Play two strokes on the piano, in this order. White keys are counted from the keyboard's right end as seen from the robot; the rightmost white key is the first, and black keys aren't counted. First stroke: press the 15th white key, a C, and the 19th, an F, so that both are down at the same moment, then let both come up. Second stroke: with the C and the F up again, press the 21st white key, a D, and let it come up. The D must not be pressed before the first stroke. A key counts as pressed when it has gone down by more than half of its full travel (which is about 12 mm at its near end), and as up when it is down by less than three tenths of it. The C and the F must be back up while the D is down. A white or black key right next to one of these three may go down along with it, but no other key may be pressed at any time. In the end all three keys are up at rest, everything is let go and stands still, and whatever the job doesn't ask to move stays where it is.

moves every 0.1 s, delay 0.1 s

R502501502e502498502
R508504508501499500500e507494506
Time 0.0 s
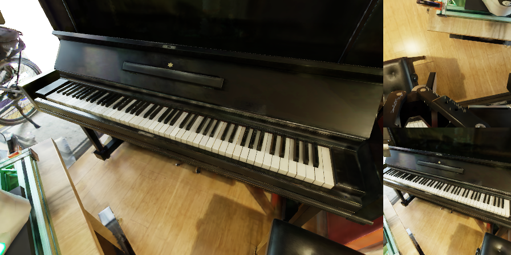C545 R439514307498595470425519564089e346453257

R518508517502497501500e515488514
R531514528504495501500e526480523
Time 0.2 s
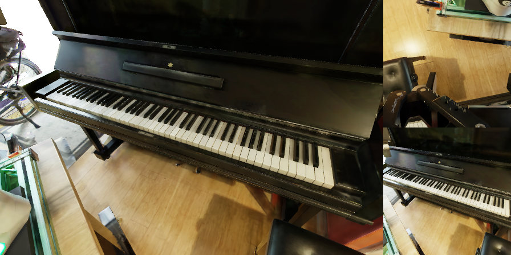C545 R440515308499595470425519564089e347452257

R543522539505493503500e537474533
R553529547506492504500e550469543
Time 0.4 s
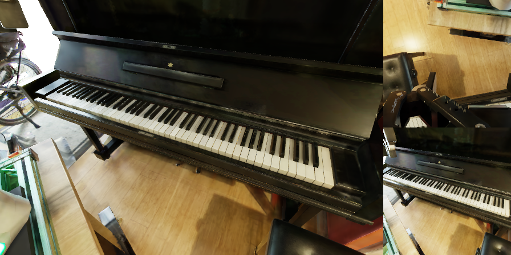C545 R444517311500596471424519562089e349450259

R562537553507491505500e561468552
R570546556508491506500e572470559
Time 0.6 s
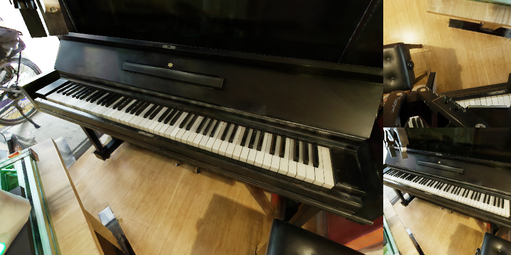C545 R452523320501597475420516558089e357445265

R576556557509491506500e581475564
R579566557509491505500e588483566
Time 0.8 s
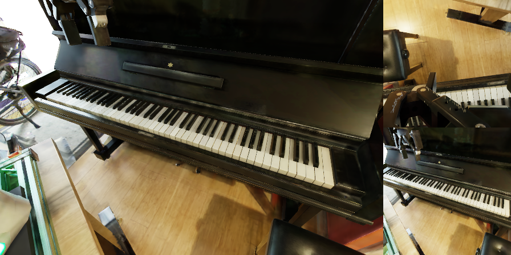C545 R459529326501598478418513555089e363442271

R580576554509492505500e594493566
R578584550509492504500e597503564
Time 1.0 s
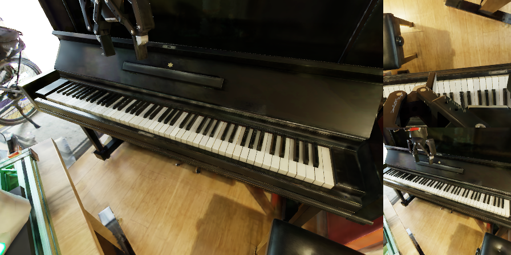C545 R472541336500599483414508551089e378440282

R575590545509493504500e597514561
R570594538509494503500e594523556
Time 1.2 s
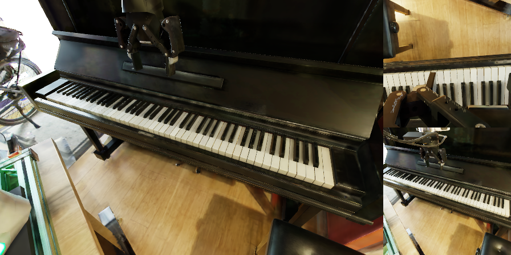C545 R479551341499599487413506549089e387440288

R565595531508495502500e589531550
R558593525508496500500e582537543
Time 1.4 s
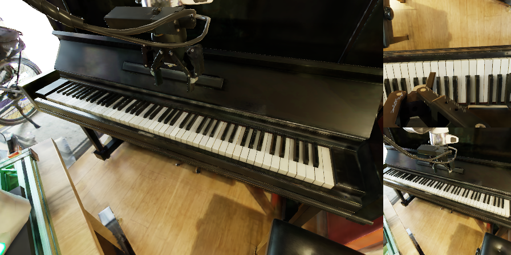C545 R488565346498600490411503546089e400442296

R550587520507496500500e573540536
R541579516507497499500e563540528
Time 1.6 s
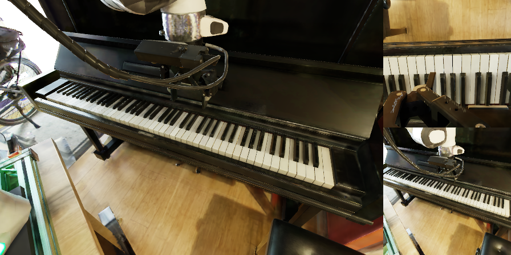C545 R497583349498600494410501544089e414449304

R533566513506497499500e552537522
R526551510506498499500e540531515
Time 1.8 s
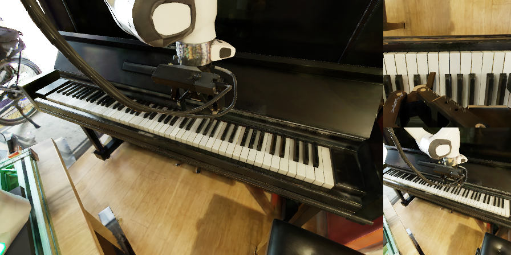C545 R501592350499600495410501543089e420453307

R520533509505499499500e527522509
R515516508504499499500e516513504
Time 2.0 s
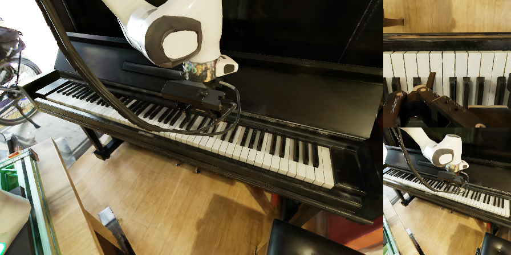C545 R503600350499600497409500542089e426457309

R511505507503499499500
R508498507
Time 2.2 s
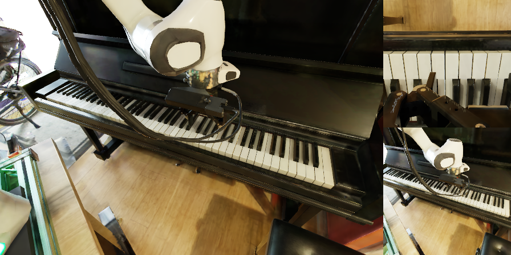C545 R505604351499600498409500542089e428459310

R506497506
R505497505
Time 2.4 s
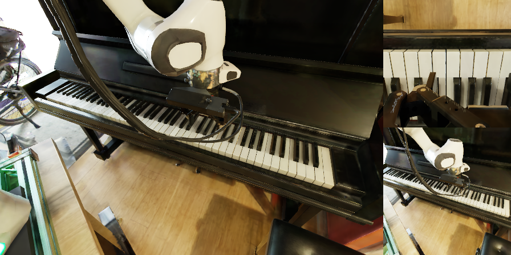C545 R505603351499600498409500542089e429459311

R505498504
R504498503
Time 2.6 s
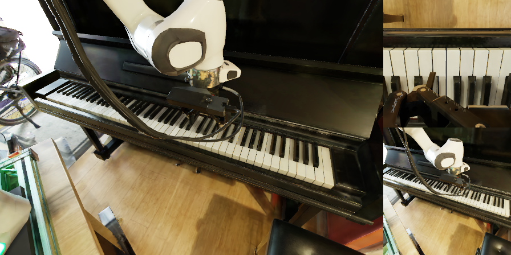C545 R506603352500600499409500542089e429459310

R503499501
hold
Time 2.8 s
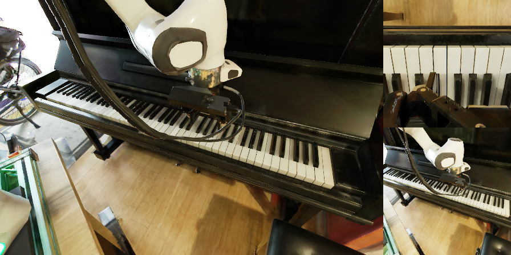C545 R506603352500600499409500542089e429459310

hold
hold
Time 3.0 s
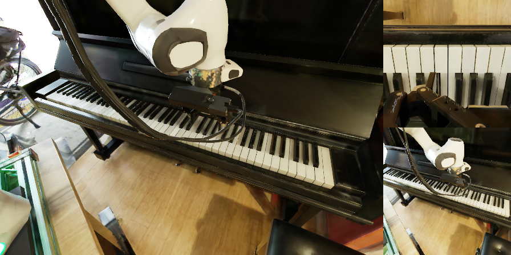C545 R506603352500600500409500542089e429459310

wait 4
R496515499500500500495
R493526498500500500495
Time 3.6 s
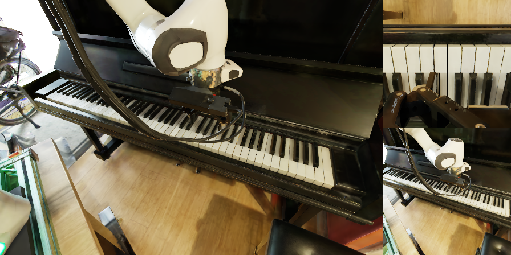C545 R506603352500600500409500542089e429460310

R492527498500500500495
R492529497
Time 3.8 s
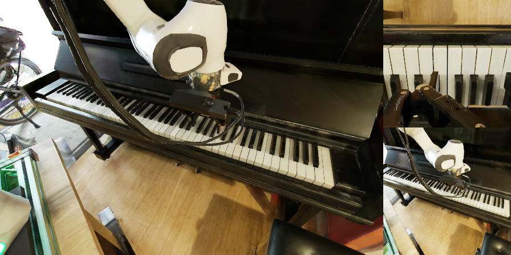C545 R506607352500600500409500541084e431461311

R494526498
R495523499
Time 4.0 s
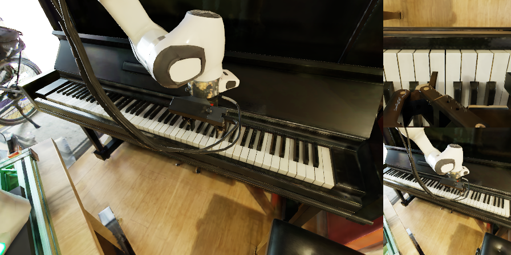C545 R505611352500600500409500541084e433463312

R496519499
R497515500
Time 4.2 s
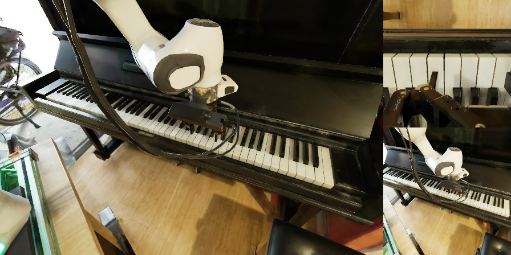C545 R505614351500600500409500541084e434465312

R499512500
R500510501
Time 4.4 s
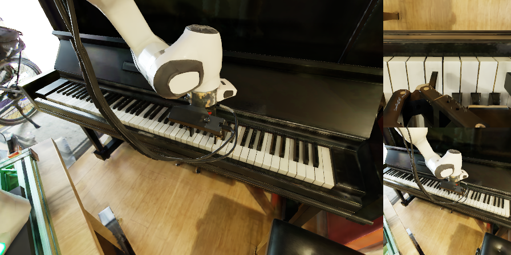C545 R504617351500600500409500541084e435466313

R500508501
R501508501
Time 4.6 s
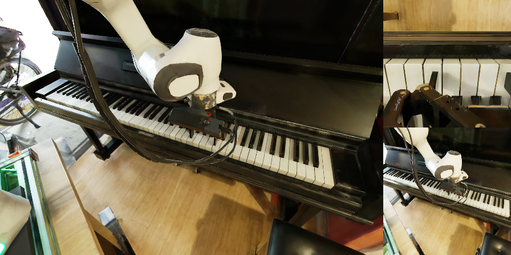C545 R504618351500600500409500541084e436467313

R501508501
R501509501
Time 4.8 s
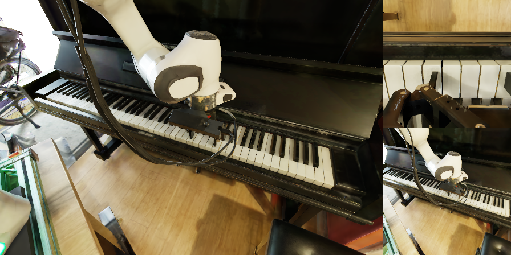C545 R504619351500600500409500541084e436468314

R501507501
R501505501
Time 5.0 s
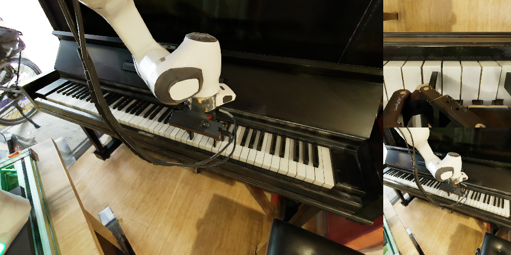C545 R504620351500600500409500541084e437468314

R501503501
R501502501
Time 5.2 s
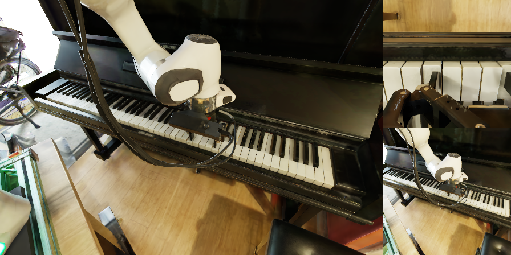C545 R504621351500600500409500541084e437469314

hold
hold
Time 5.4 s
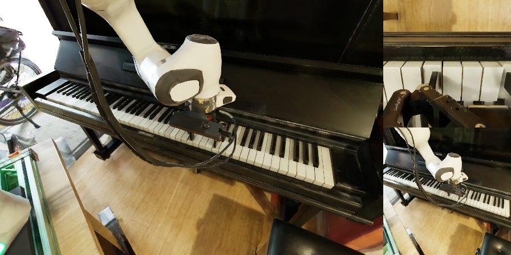C545 R504621351500600500409500541084e437469314

hold
hold
